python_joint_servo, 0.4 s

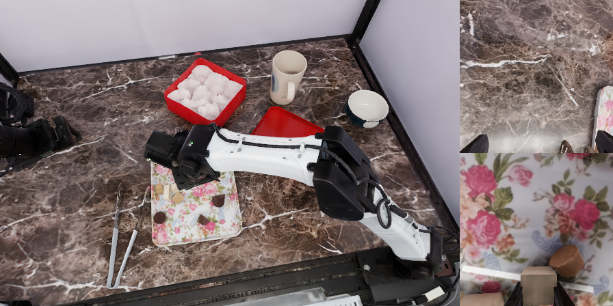R joints 64 141 120 -57 14 48, 291 39 24, 31 6 -95, 19 -98 1, 26. L joints -7 86 65 -41 8 -21, 359 331 141, 44 -21 -88, 14 -95 29, 95. Camera -35 4 716, 48 -8 -88, -16 -99 0
right.servo_j([1.112, 2.464, 2.098, -0.995, 0.252, 0.845])
right.gripper.move(0.026)
left.servo_j([-0.124, 1.498, 1.137, -0.717, 0.143, -0.375])
left.gripper.move(0.095)

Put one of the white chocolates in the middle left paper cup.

right.servo_j([1.024, 2.305, 2.059, -0.816, 0.281, 0.593])
right.gripper.move(0.000)
